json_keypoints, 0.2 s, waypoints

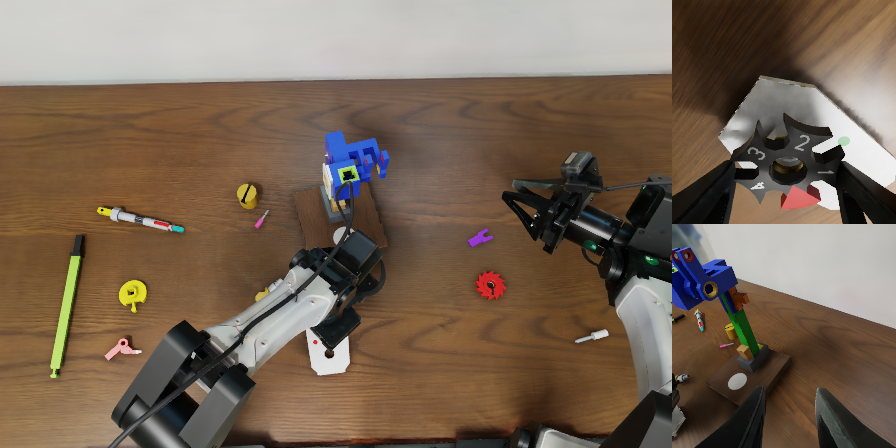R 375 -234 242, 63 74 -24, 71 -67 -21, 29. L 227 56 47, -2 2 -100, -75 -66 0, 55. Camera 50 42 932, 38 -1 -93, -3 -100 0
{"right": {"points": [299.7, -322.8, 271.3, 357.7, -217.6, 247.3, 392.2, -250.2, 237.1]}, "left": {"points": [228.6, 53.3, 166.8, 198.7, 31.1, 46.7, 254.8, 80.7, 46.9]}}

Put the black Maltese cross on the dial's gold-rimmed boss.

{"right": {"points": [299.6, -322.9, 271.5, 357.4, -217.5, 247.7, 392.5, -250.9, 237.0]}, "left": {"points": [227.5, 53.4, 164.8, 213.9, 44.8, 44.7, 239.6, 67.0, 44.9]}}
